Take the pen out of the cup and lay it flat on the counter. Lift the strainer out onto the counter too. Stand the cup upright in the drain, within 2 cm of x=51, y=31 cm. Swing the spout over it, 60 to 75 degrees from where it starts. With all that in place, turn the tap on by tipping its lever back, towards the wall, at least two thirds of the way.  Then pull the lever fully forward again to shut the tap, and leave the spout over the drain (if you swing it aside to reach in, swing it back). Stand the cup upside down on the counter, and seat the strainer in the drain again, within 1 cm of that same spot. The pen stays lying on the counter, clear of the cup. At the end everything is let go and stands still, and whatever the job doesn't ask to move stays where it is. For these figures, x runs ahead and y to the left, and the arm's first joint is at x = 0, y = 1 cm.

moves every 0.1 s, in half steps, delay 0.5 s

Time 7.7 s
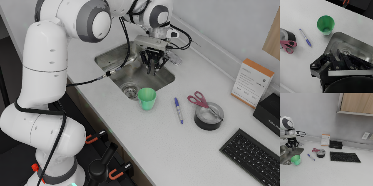C549 R508729482483595472417502555025e456611415

R480630525
R485620519
R488614522
R492584517
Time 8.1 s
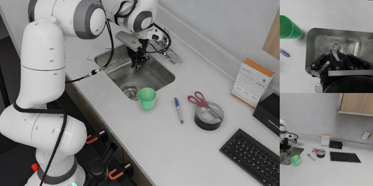C549 R491742497480597486438499578025e453615420

R493558513
R497520506
R500504503
hold
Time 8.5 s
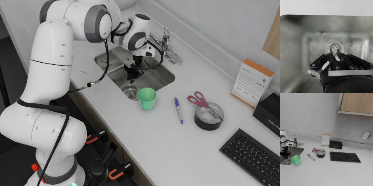C549 R487769501481597487439499579025e455627430

hold
hold
hold
hold
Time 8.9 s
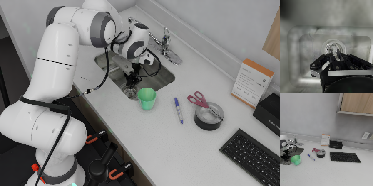C549 R486776503481597487439499579025e456633433

hold
R500524503
R500546503
R500566503
R502566504
R500546506
R502532504
R500512503501502501475
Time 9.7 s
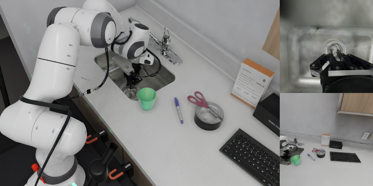C549 R486782502481597486439499579025e457637435

R501502501501502501475
R501498501501500499478
R500500500501500499487
R497500500500500500488
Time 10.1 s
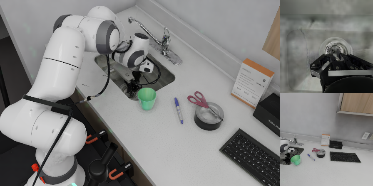C549 R486791503481597486439499579025e459644437

R500500500500500500488
hold
R500478500
R500458500
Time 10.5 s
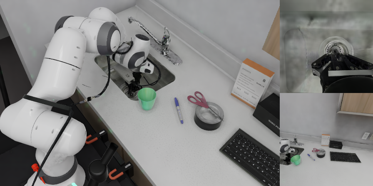C549 R486791503480597487439498580012e459644438

R501420499
R500400497
R497384492
R493380487
R484380476
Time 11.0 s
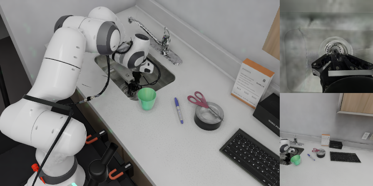C549 R486785504480597488439498580012e458639435

R476382470
R473394464
R473404464
R481432471
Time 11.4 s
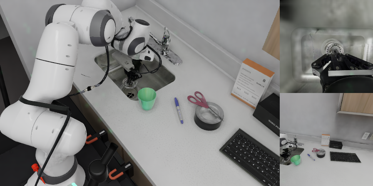C549 R486764503480597488439497579012e455626429

R485452481
R495482490
R498498496
R501504499
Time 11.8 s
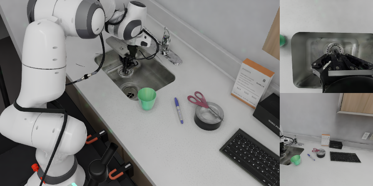C549 R481741497480597488439498579012e451612418

hold
hold
hold
R487500482
